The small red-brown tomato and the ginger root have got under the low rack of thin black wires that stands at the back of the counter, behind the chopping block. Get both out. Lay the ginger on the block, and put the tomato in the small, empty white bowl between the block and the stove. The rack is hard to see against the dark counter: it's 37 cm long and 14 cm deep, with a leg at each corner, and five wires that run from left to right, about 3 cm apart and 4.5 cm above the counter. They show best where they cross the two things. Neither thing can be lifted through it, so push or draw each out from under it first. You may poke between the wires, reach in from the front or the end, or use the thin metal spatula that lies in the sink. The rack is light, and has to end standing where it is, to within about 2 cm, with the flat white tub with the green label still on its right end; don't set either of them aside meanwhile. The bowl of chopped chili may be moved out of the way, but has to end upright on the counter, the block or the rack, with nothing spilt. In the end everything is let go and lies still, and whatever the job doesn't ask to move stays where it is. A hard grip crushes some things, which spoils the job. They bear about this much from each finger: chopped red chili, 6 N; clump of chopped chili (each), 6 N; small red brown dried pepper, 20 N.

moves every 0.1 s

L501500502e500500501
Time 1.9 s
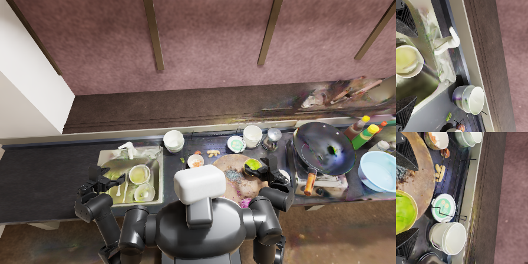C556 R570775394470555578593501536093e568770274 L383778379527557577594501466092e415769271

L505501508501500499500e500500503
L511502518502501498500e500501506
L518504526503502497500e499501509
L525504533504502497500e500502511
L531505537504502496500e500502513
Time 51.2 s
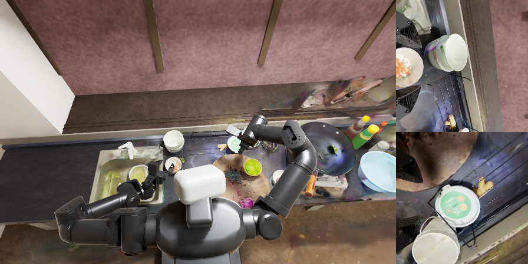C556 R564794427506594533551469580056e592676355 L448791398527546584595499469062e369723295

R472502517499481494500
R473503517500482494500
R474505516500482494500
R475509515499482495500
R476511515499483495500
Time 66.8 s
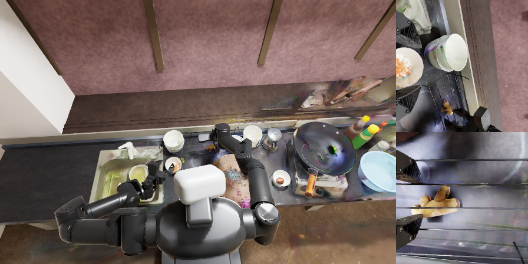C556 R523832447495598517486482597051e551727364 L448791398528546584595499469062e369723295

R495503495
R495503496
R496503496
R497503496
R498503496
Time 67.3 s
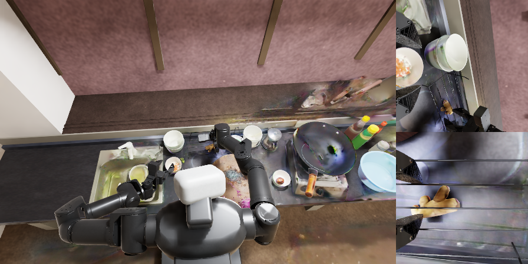C556 R523832447495598517486482597051e551727364 L448791398528546584595499469062e369723295

R498503496
R498503496
R498503496
R498503496
R498503496
R498503496
R498503496
R498503496
R498503496
R499497498499501501500
R500491499
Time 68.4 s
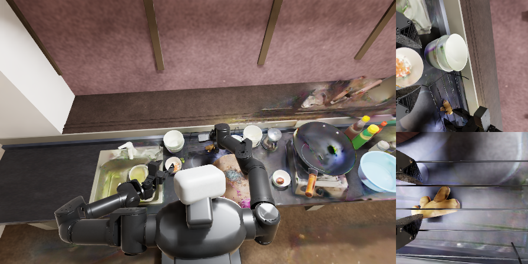C556 R522832446494598516486483598051e552726364 L448791398528546584595499469062e369723295

R500492504500502501500
R501493511502504502500
R502496509502503501500
R503498505
R506497502
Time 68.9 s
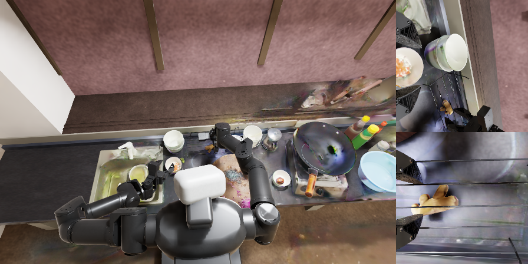C556 R521831447493598517489483598051e552726364 L448791398528546584595499469062e369723295

R510495500
R517494503
R519495506
R518496506
R511496506
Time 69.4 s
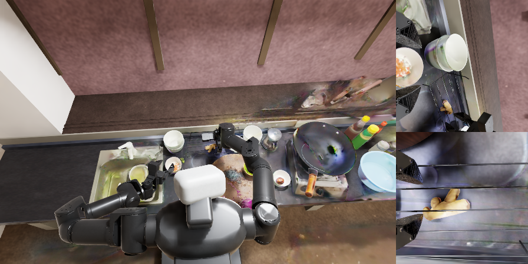C556 R527831446493598517490483598051e559724365 L448791398528546584595499469062e369723295

R510496506
R511496506
R512496506
R510496506
R509496506
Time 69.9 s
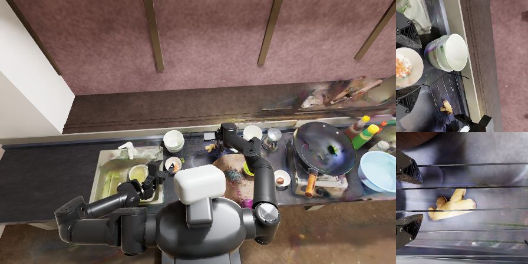C556 R530831447492598517490483598051e560724365 L448791398528546584595499469062e369723295

R510496506
R511496506
R510496506
R507496505
R505496505
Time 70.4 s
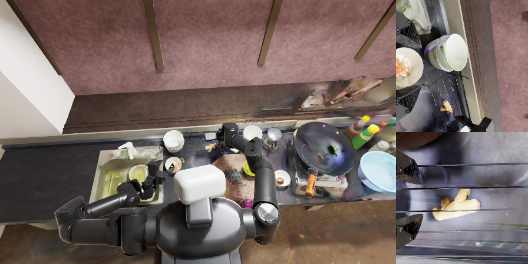C556 R532831447492598517489483598051e562724365 L448791398528546584595499469062e369723295

R505496505
R505496506
R505496506
R503497504
R500498501
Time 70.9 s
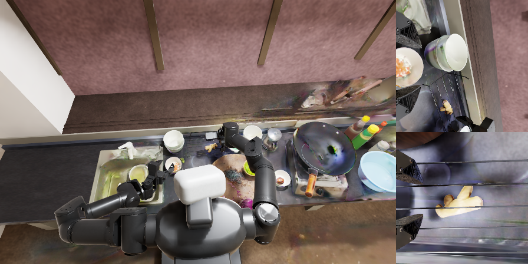C556 R533830448493598517490482598051e562724365 L448791398528546584595499469062e369723295

R500499501
Re501504498
hold
R499502498
hold
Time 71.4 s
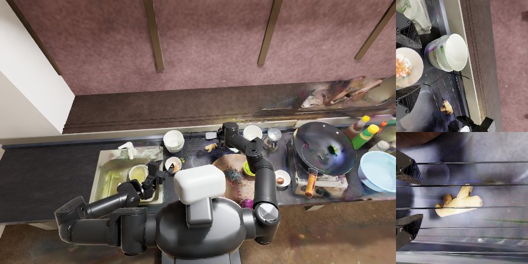C556 R533830448493598518490482598051e562725364 L448791398528546584595499469062e369723295

hold
hold
hold
hold
hold
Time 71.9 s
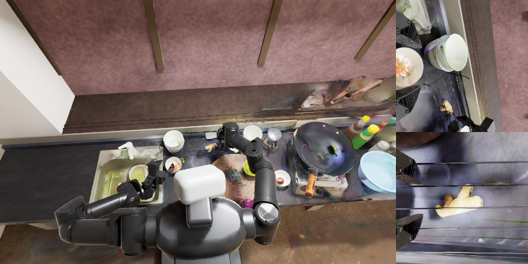C556 R533830448493598518490482598051e562725364 L448791398528546584595499469062e369723295

hold
R498503501501499501500
R496507503502499502500
R497509502
R498508501
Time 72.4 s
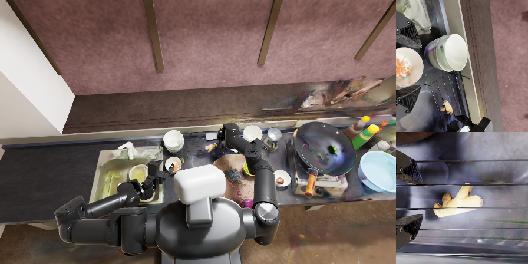C556 R533832449491598519489480597051e561727364 L448791398528546584595499469062e369723295

R498507502
R499507501
R499505500
R499502500
R494500499500499501500
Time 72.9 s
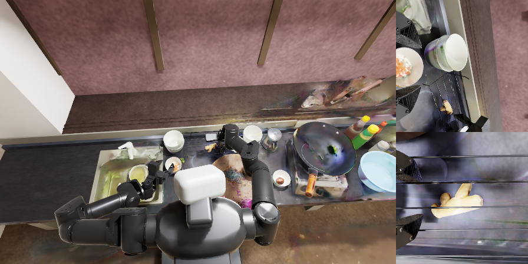C556 R532834449491598519489480597051e557729363 L448791398528546584595499469062e369723295

R489500499500499502500
R486500499
R486500498500500502500
R486500498500499503500
R487500499
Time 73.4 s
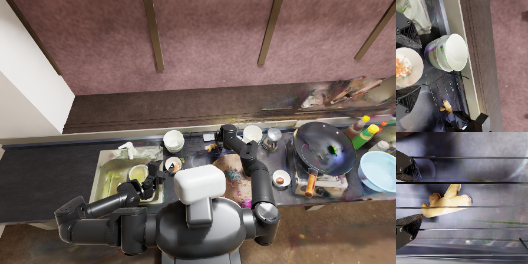C556 R527834449488597519489479597051e556729363 L448791398528546584595499469062e369723295

R492500499
R490500498500500502500
R490501498
R490501498499499502500
R492501498
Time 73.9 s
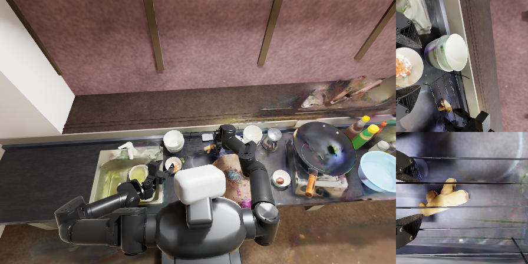C556 R523834449486597519489479597051e554729363 L448791398528546584595499469062e369723295

R494501498
R493501498
R491501497500500502500
R491501497
R493501497
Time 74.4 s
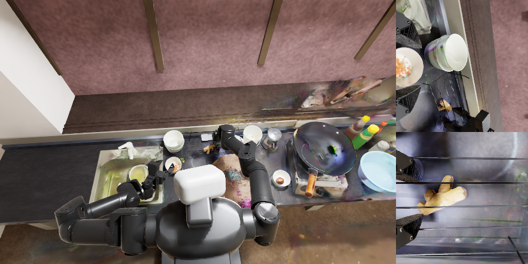C556 R521834449485597520489479597051e554729363 L448791398528546584595499469062e369723295

R494501498
R495501498
R497501498
R497501498
R497501498
R497501498
R498501499
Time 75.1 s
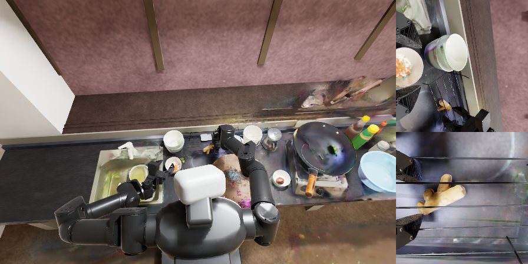C556 R520834448484597519489479597050e553729363 L448791398528546584595499469062e369723295

hold
hold
hold
hold
R508501500
R515502502500499498500
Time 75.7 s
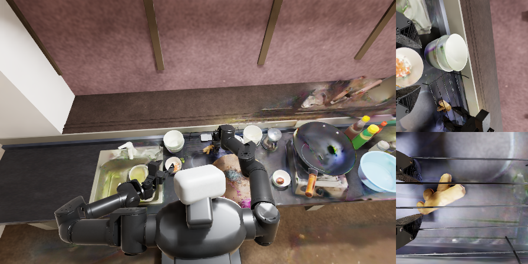C556 R520834448483597519488479597050e554730363 L448791398528546584595499469062e369723295

R515502500500500498492
R513501498500501498492
R508499499500501499493
R503496503
R497496504
